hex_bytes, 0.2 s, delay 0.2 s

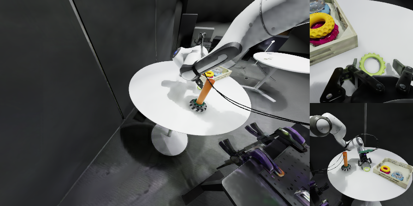R 370 419 573, 72 69 0, 2 -2 -100, 87. Camera 437, 1 72 69, 100 -1 0

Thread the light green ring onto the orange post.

8018058067FE80081076D
